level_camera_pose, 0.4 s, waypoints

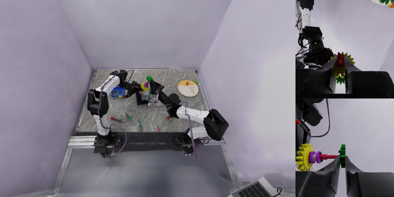R 31 597 501, -74 -34 58, 46 -89 7, 12. L -26 696 515, 90 40 -19, 12 20 97, 13. Camera 937, 1 85 53, 100 -2 0
R508649375426466558546411507012 L493674379590540481512520597013

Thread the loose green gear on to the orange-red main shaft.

R506655375424471558542410512000 L493674379590540481512520597000
